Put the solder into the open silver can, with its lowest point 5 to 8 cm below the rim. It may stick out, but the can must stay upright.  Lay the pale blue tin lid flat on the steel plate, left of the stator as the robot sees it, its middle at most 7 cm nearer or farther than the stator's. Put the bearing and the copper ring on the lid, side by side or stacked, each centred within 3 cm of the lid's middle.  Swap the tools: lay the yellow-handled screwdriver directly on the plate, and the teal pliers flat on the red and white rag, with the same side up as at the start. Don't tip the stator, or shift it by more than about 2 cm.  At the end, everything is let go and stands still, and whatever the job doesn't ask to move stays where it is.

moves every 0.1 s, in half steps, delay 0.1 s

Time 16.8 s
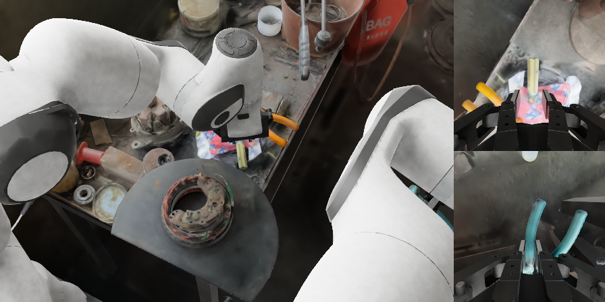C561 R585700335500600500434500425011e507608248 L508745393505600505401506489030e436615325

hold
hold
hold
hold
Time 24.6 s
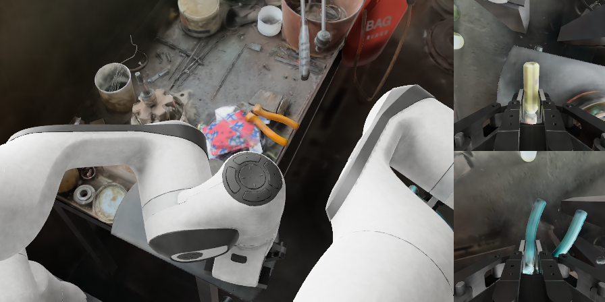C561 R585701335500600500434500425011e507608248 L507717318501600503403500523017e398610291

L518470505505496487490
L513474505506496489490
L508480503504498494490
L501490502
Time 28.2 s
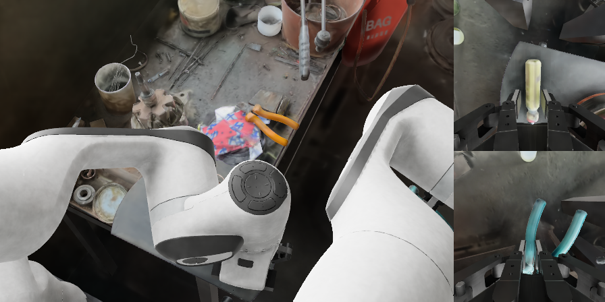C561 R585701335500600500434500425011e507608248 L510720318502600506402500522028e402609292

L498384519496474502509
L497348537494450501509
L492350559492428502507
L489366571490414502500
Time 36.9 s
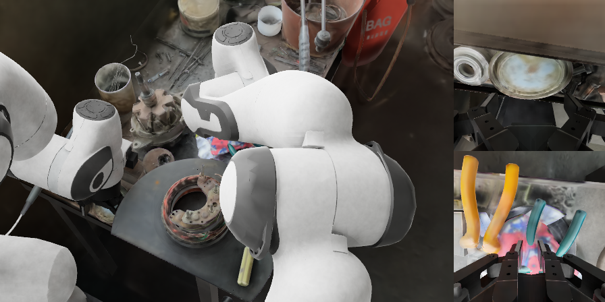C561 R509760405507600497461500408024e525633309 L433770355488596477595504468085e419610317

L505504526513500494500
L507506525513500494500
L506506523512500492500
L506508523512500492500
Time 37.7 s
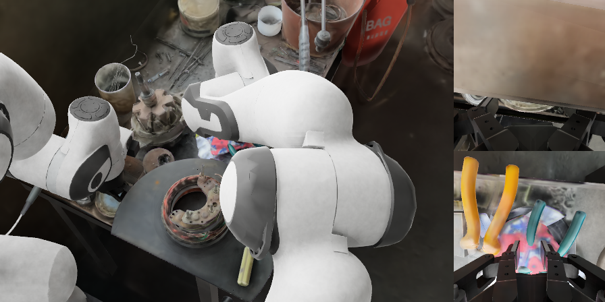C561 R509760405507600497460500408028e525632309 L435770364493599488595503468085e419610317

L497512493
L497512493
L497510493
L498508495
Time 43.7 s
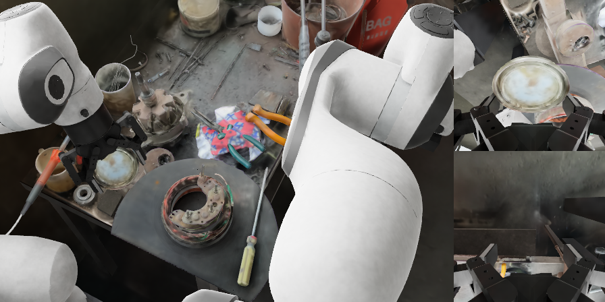C561 R565701359499600499455499410085e510608257 L456707349529591469577496564081e414625253

R500502471 L536548457493474510490
R494506483 L512532477500482509490
R495508485 L497516497503486507490
R496506486 L494508505505490506490
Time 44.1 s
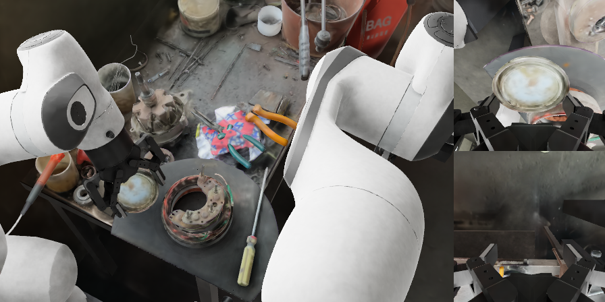C561 R566700355500600499455499411085e508608254 L463712342532589467570502571081e415629249

R497504488 L494508507505490506490
R498500492 L494508507505490506490
L495508504502494505490
L496506502502496505490
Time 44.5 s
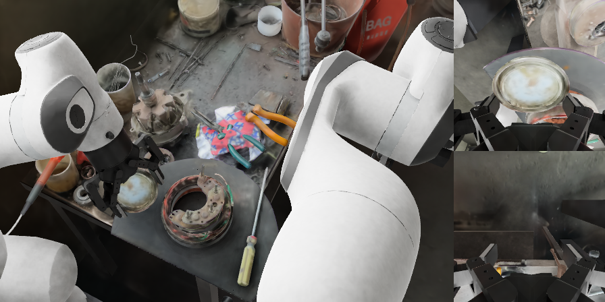C561 R566701353499600498455498411085e507608253 L462713342531590469568502573081e415630248

R503500503 L498504501
R502502505
R502504505
R502502504
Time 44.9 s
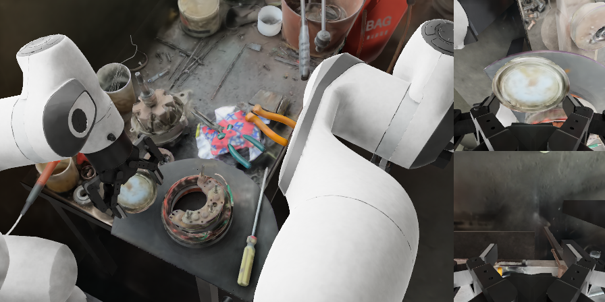C561 R566700353500600500455500411085e507608252 L462713343530591470567502575081e416631247

R502502504
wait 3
L500520500500498500490
L503540501501494502490
L502546499499494503490
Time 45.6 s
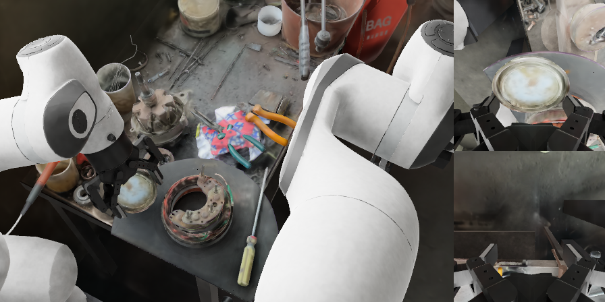C561 R566701353500600500455500411085e507608252 L462714343530591471566502575081e416631247

L503542497
L504526498
L506512499
L509504500e506494508
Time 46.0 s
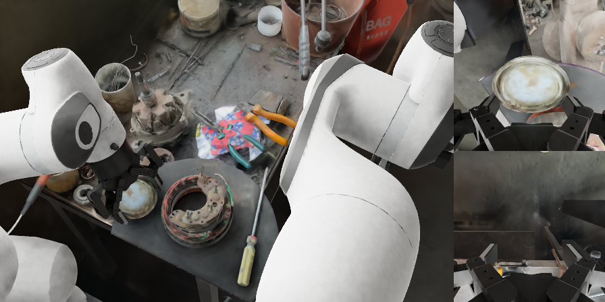C561 R566701353500600500455500411085e507608252 L461720343529592472564503576081e416631247

L509502500e505494506
L507500501499500498514
L505500502
L503498503
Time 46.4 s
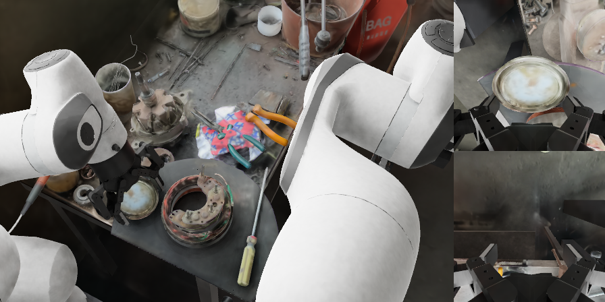C561 R566701353500600500455500411085e507608252 L462720342529591472564503577083e417631247

hold
hold
hold
L493482508
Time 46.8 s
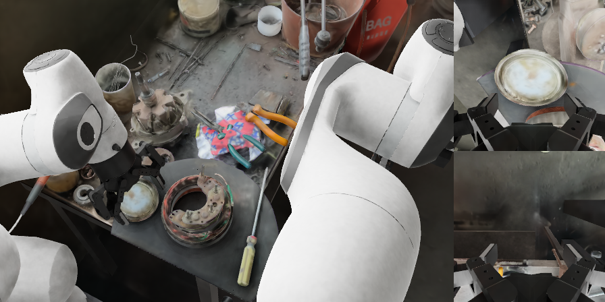C561 R566701354500600500455500411085e507608252 L462720342530591472564502577085e417631247

L487462515
L462440533502516499500
L438422546506532499500
L422432555510556498500
L416450558512572497500
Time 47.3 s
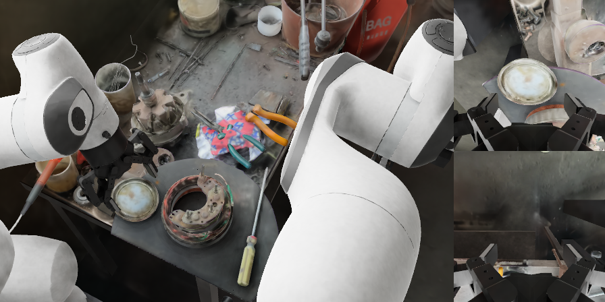C561 R566701354500600500455500411085e507608252 L457714348528593474570499572085e418629249

L416468556514584496500
L416480556514590496500
L418484562516594497500
L418484566519594498500
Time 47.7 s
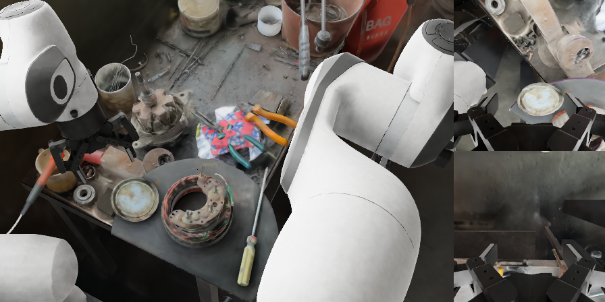C561 R566701354500600500455500411085e507608252 L445710357519595474592492538085e417623256

L420488565519594498500e481468550
L423492562519594498500
L429504552517596499500
L435516545515596500500
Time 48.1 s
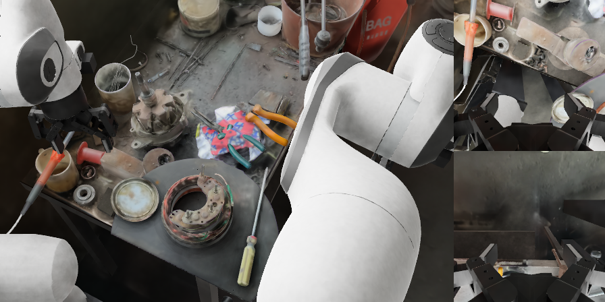C561 R566701353500600500455500411085e507608252 L434709366509597479599489491085e415619263

L445532534513596499485
L452548524509596500485
L460570509508598503487
L467586500505598506500
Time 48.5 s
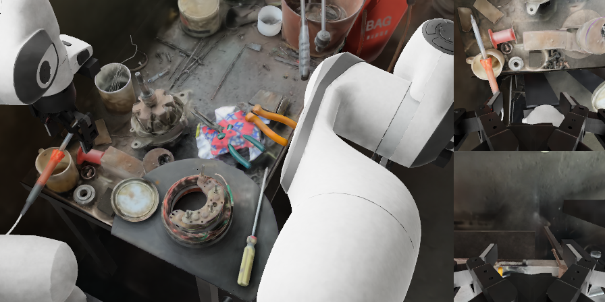C561 R566701353500600500455500411085e507608252 L426713372500599484584492446072e412616268

L472608491505598506489
L475624489503598507489
L482650489502582505491
L488668488500568504500
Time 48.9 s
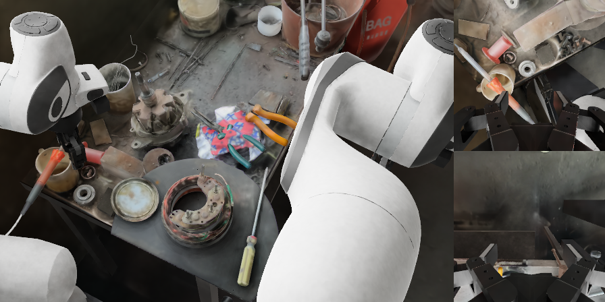C561 R566701353500600500455500411085e507608252 L422728373490599490549497413059e410614274

L495664489497546503500
L502654490496528502500
L505604496494514501500
L502560499494508501500
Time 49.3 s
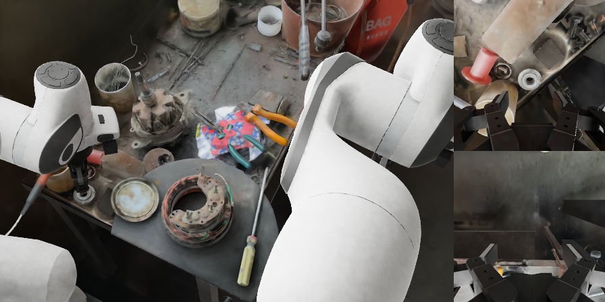C561 R566701353500600500455500411085e507608252 L422751371487599494529498404059e411609290

L498526505
L496504511
L495496513
L494494511
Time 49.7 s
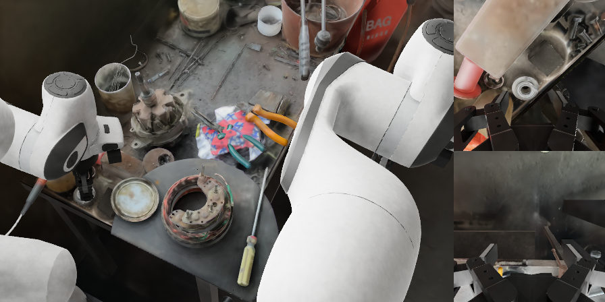C561 R566701353500600500455500411085e507608252 L422757370488599492527495404059e413608300

L494496507
L495498502
hold
hold
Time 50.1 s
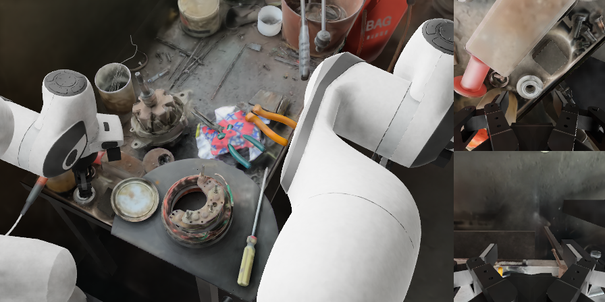C561 R566701353500600500455500411085e507608252 L422756372487599493526497403059e413608300

hold
hold
hold
hold
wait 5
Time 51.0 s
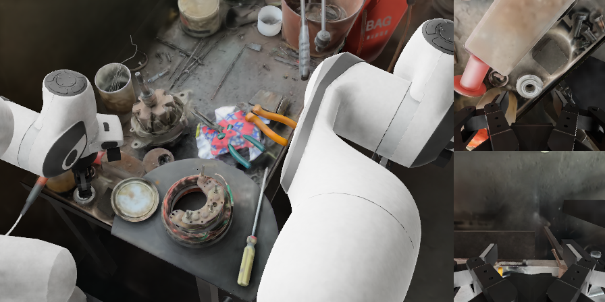C561 R566701353500600500455500411085e507608252 L422756371486599493526497404059e413608300

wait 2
L495520498
L489538496
L490556498504500500500
L493568499505498498500
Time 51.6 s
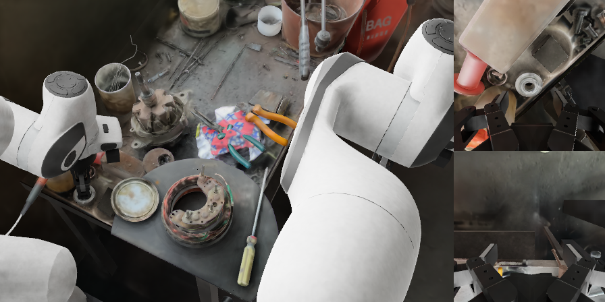C561 R566701353500600499455500411085e507608252 L420758371485599492526496404059e413608303

L501568497507498497500
L507564497505500496500
L514546496504500494500
L500500500500500500500
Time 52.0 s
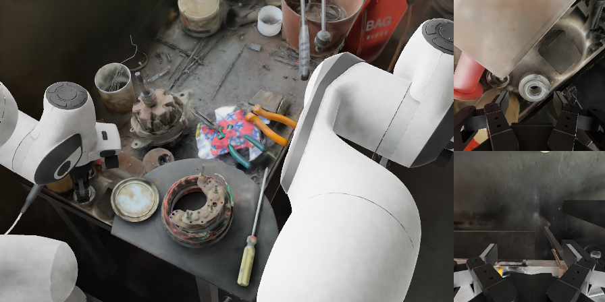C561 R566701353500600499455500411085e507608252 L418764372484599495527499404059e414609312

L500500500
L502492504
L502490505
L502490504
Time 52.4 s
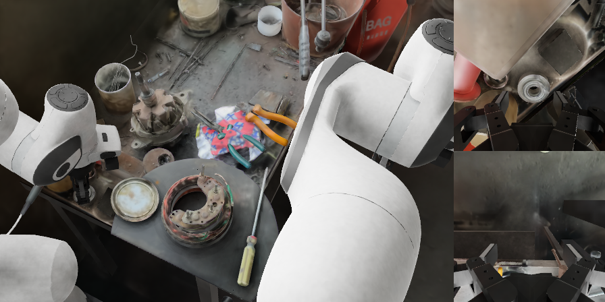C561 R566701353500600499455500411085e507608252 L418765372484598494528499404059e414609313

L502492504
L502492504
L502492504
L501492502
L500494500
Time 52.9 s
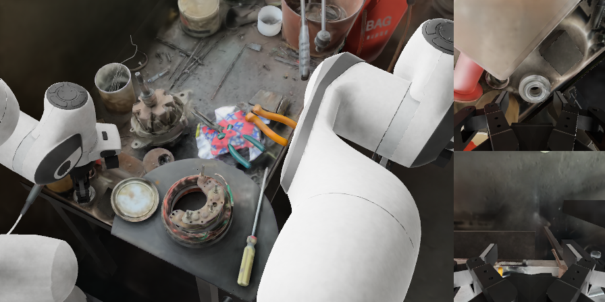C561 R566701353500600500455500411085e507608252 L418764372484599494527499404059e414609313

hold
hold
L500502496
L500502496
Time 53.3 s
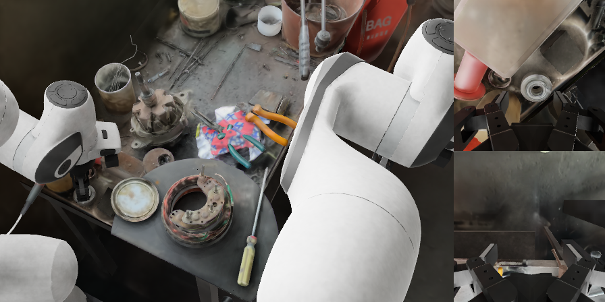C561 R566701353500600500455500411085e507608252 L418764373484599495527499404059e414609312

L500502496
L504504494
L509504491500502500500
L514504492
L516504493498502501500
L513502494
L512502497
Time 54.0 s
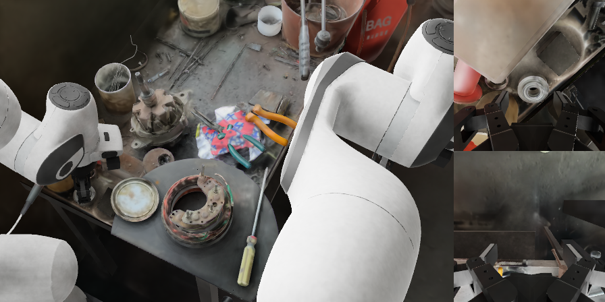C561 R566701353500600500455500411085e507608252 L419764372484598494525499403059e414609312

L508502498
L508502498
L508502498
L508502498
L508502498
L506502499
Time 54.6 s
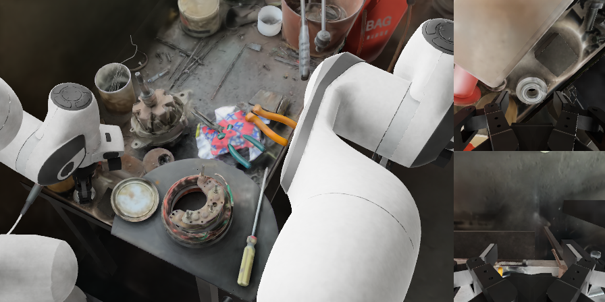C561 R566701353500600500455500411085e507608252 L420764371483598494525499403059e414609312

hold
hold
hold
hold
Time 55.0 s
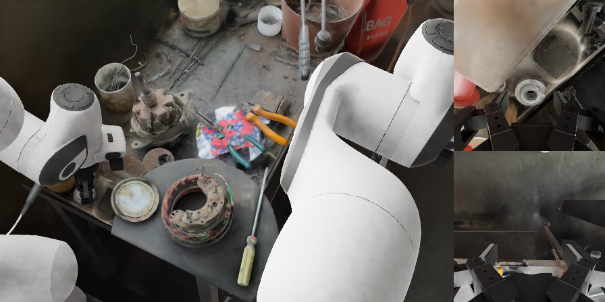C561 R566701353500600500455500411085e507608252 L421764371483598494525499403059e415609312

hold
L498504501
L498508501
L498512501501500497500
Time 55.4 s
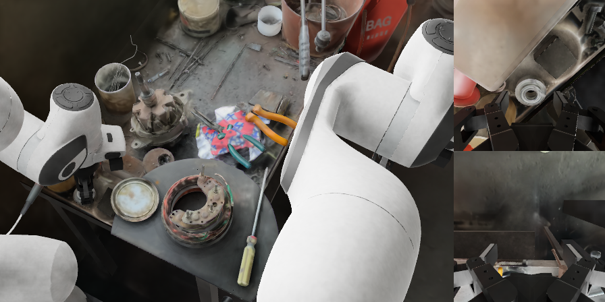C561 R566701353500600500455500411085e507608252 L420764371483598494526499403059e414609312

L498516501
L497518503
L499518507503500497500
L500518509
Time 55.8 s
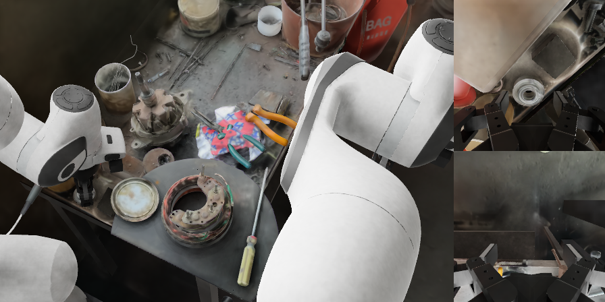C561 R566701353500600500455500411085e507608252 L420765370483598493526498404059e414609313

L500518509504500494500
L499518512504500494500
L499520512504500494500
L498516510
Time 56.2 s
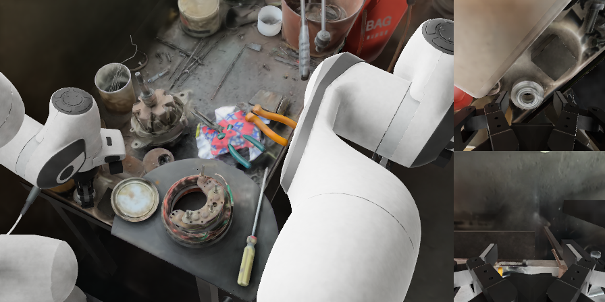C561 R566701353500600500455500411085e507608252 L420767370484599493527497404059e414609316

L499512512
L500508513
L500506513
L500504515
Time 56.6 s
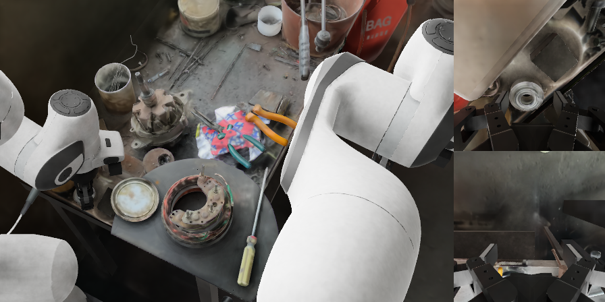C561 R566701353500600500455500411085e507608252 L420768369485599493528497404059e414609318

L500504515
L501504511
L501504506
L502502504
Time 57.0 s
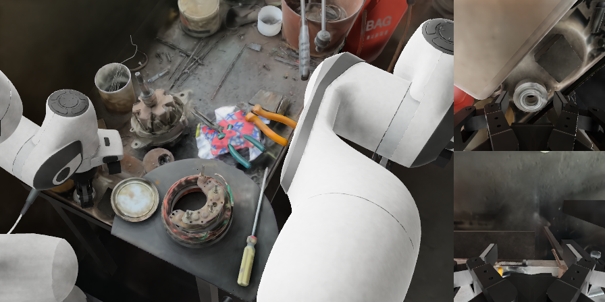C561 R566701353500600500455500411085e507608252 L420769371486599494527498404059e414610319

hold
hold
hold
hold
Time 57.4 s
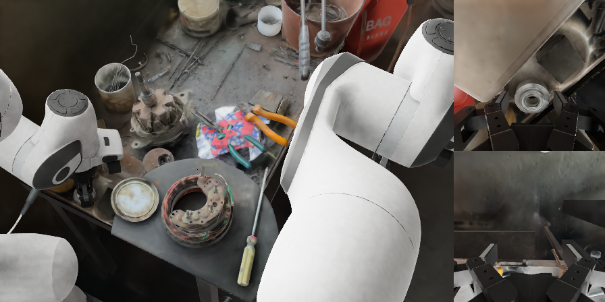C561 R566701353500600500455500411085e507608252 L420769371487599494527498404059e414610320

hold
L502502499
L502504499
L501508497
L501510497
L502512499497500499500
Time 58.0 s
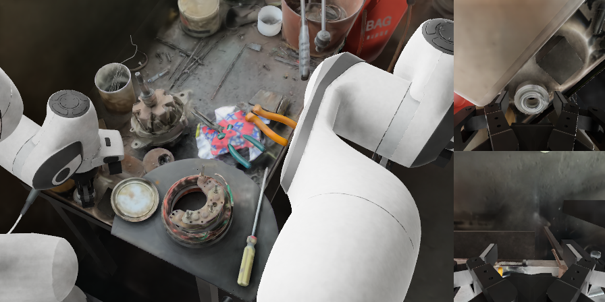C561 R566701353500600500455500411085e507608252 L420769371486599495526499404059e414610320

L502512499
L503510501
L501506502
L501504502
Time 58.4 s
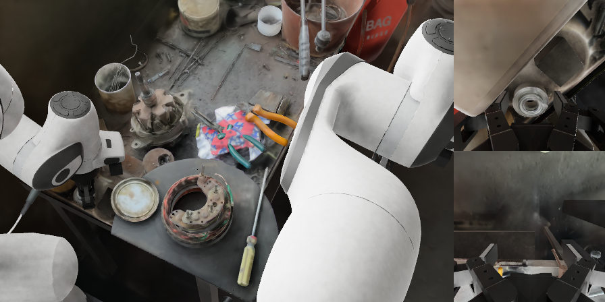C561 R566701353500600500455500411085e507608252 L420771371487599494526498404059e413610322

hold
hold
hold
hold
L500500500498500501460
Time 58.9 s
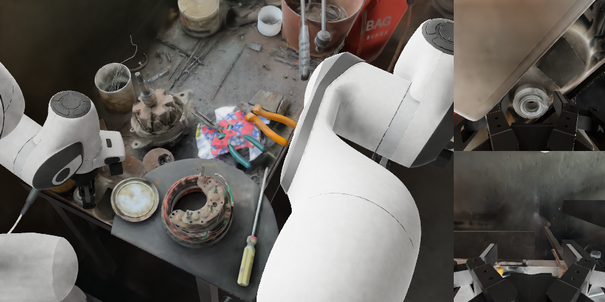C561 R566701353500600500455500411085e507608252 L420771371487599494526497404059e413610323

L500500500498500501460
L499500498498500501460
L497500499498500501460
L497500499498498501460
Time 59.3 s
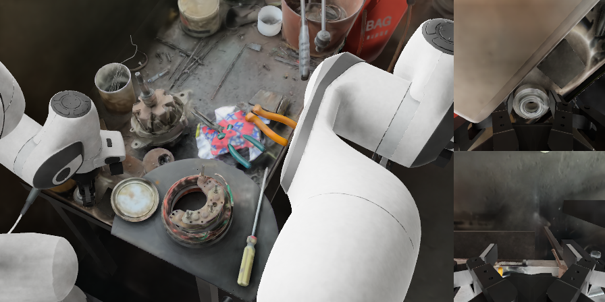C561 R566701353500600500455500411085e507608252 L420771371487599494526497404047e413611323

L497502499498498501460
L497500499498498501460
L497500499
L498502496
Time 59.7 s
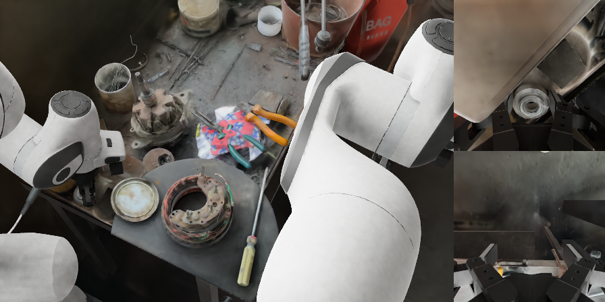C561 R566701353500600500455500411085e507608252 L420771371487599494527497404047e413611323

L498502496
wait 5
L498492496
L498482495
L499464494
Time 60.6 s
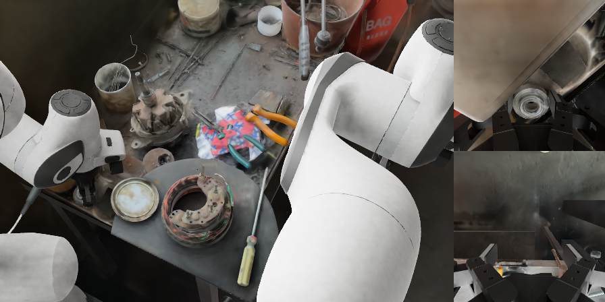C561 R566701353500600499455499411085e507608252 L420771371487599493528497404047e414610323

L499446494498504501490
L501424497501506502490
L503408503505508502490
L503380507509508500490
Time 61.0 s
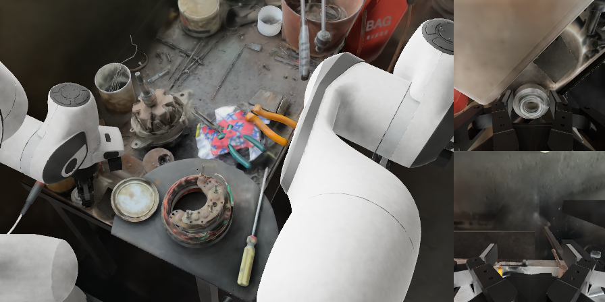C561 R566701353500600499455499411085e507608252 L420767370486598487530492405046e414609317

L502360505511508499490
L502336505513506499490
L502320505514506498490
L510310502517506494490
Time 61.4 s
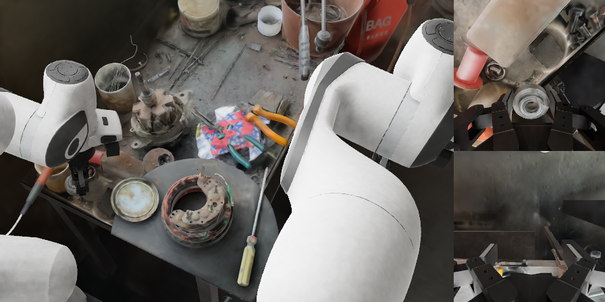C561 R566701353500600499455499411085e507608252 L420751371484598486530492405046e413609296

L516306497517508494490
L528310489518508492490
L538314483518510492490
L566338461516510493490
